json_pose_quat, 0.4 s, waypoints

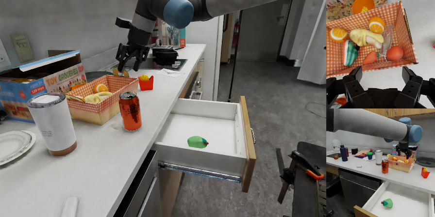R 797 -7 161, 37 18 -91, 0 -98 -20, 72. Camera 293 496 359, 51 -72 -47, -83 -56 -4
{"arm": {"position": [0.797, -0.007, 0.161], "rotation": [0.098, -0.977, 0.020, -0.187], "gripper": 0.072}}

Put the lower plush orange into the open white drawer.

{"arm": {"position": [0.896, 0.014, 0.153], "rotation": [0.129, -0.965, 0.076, -0.215]}}
